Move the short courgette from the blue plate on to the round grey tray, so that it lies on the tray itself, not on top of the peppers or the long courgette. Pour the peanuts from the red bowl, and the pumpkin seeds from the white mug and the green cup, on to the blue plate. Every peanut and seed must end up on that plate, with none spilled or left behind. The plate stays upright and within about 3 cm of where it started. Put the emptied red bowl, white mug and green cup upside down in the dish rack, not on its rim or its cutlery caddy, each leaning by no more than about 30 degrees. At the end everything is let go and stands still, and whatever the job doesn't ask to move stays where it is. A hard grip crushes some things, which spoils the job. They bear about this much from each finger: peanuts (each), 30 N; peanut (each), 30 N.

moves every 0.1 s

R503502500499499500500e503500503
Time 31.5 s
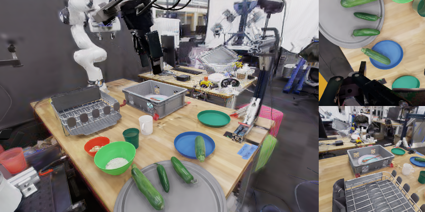C525 R494529367514599510459497591088e374444318

R511507501495496499500e512499509
R524517503490491498500e525499520
R539528506485484497500e543501531
R554542510482478498500e561505540
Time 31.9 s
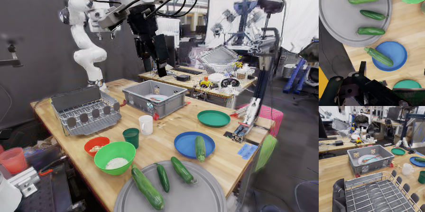C525 R498534368516599502451506587088e380445322

R565558514480473500500e578512544
R571572520481469502500e592521543
R573585526483466504500e601532538
R570594532487464505500e605543529
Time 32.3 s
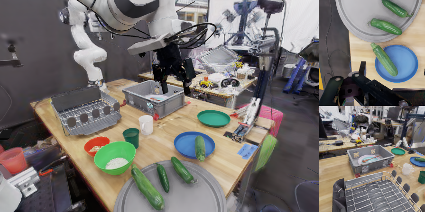C525 R514554373516598487427521565088e402450333

R565598536493464506500e603553517
R559596538498465507500e597560506
R552589538502468506500e587563497
R545578536506472505500e575563490
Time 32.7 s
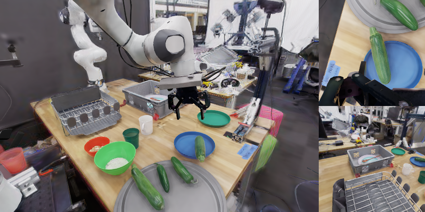C525 R528584383514598487408517536088e428464336

R538564532508477504500e560558486
R531547526508482503500e546549486
R525529519506488501500e531535488
R518513513505493500500e517521492
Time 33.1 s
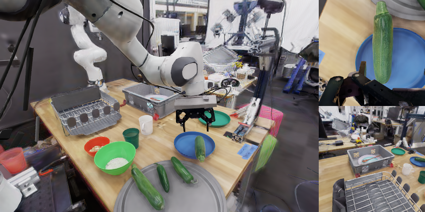C525 R534600390511599495403512521088e442477334

R512502508503496499500
R508496505502497499500
R505494503501498499500
R504495502
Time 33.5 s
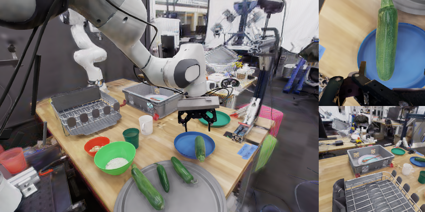C525 R536600392511599497403512520088e443480333

R503497500
R502498499
R502499498
hold
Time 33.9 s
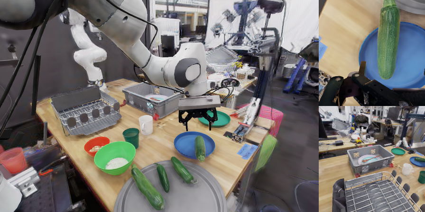C525 R537600392512599498402512519088e443480333

hold
hold
hold
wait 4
R500504500500500500477
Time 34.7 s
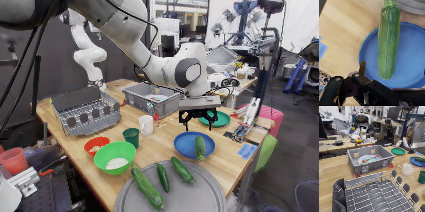C525 R537600392512599498402512518088e443480333

R500508499500500500477
R501520497500500500481
R502531496500500499491
R505541496
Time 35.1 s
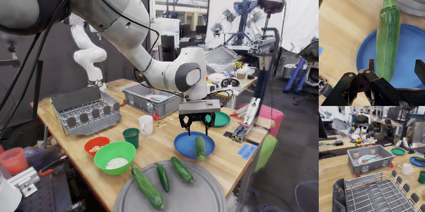C525 R536603391511599497402511517065e445481333

R507547496
R508544498
R508538501
R508527503500503498500
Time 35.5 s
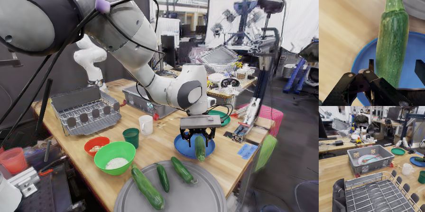C525 R537618389510599498402510516066e449489332

R507519503500503498500
R507511503499503498500
R506506502499502498500
R505502501499502498500
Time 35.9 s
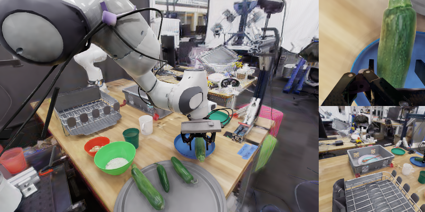C525 R538622390510599499402510517066e451493333

R504501501499502498500
R503500500499502498460
R502501500499502498460
R502501501499502498460
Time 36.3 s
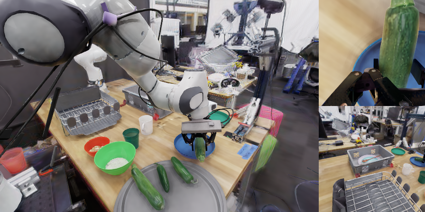C525 R539622390511599499402511518048e451493334

R501500500499501498460
R500499500499501499460
R499499499499501500460
R498499498500500500460
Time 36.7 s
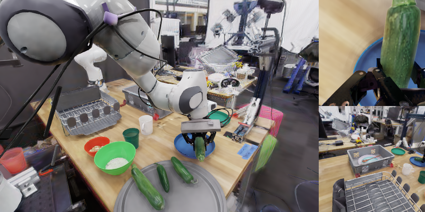C525 R539622390512599498403512519044e450493335

R498499498
R498499498
R498499498
R498499498
R499496498
R499493499
R499482493
R498471487
R492460468501503500490
R485453451502506500490
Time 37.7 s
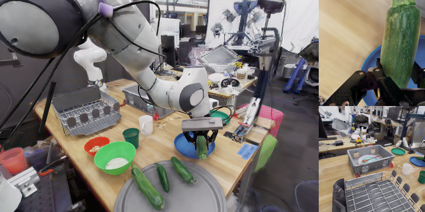C525 R540617386514599497403514520044e449489332

R475455433504513500490
R467459422506518499490
R460467416508522499490
R456473416508524498490
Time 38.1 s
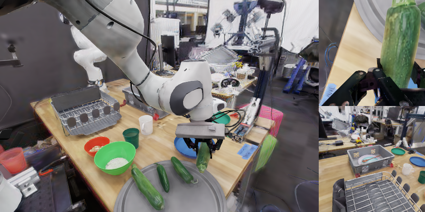C525 R536608362516599499409515538044e441476322

R456484418508525498490
R458492421508526498490
R463509432507522498490
R470522441506518498490
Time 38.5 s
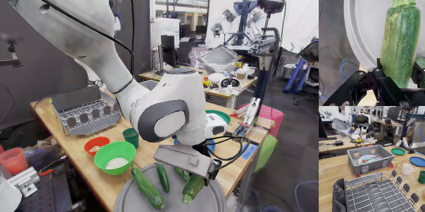C525 R525609336518598502421514560044e434468312

R479532463505511499490
R488537480503506499490
R497531496502502499490
R504525505
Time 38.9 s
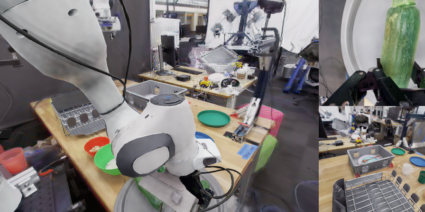C525 R519619326519598502426512567044e435470309

R507516509
R510509509
R512503507
R512501505
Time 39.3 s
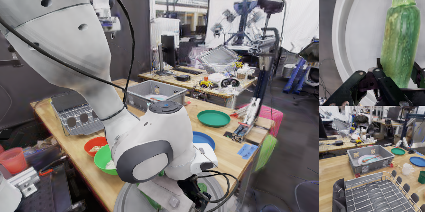C525 R518622327519598503426512567044e437472310

R512500505
R511501504
R511501505
R509501504
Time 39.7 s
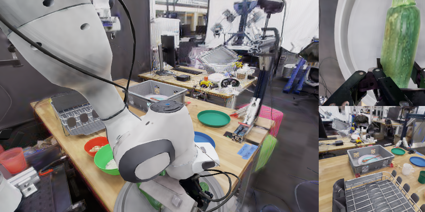C525 R520622327520598503426513566044e437473310

R507502504
R503502502
hold
hold
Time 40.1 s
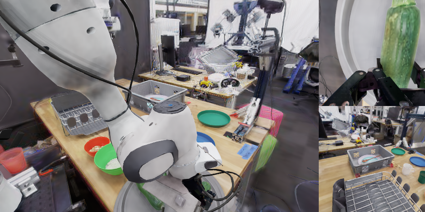C525 R521622328520598503426513566044e438474310

hold
R499498500
R499498500
R499498500
R498498500
R498499500
R498499499
R498499499
R499499499500500501519
R499498499500500500519
